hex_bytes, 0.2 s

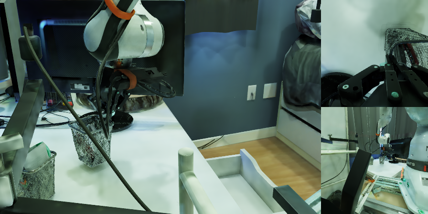R -149 384 894, -19 98 9, -72 -7 -69, 5. Camera 514, 0 36 93, 100 0 0

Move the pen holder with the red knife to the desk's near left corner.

9B37F079E74F8604DBFF3
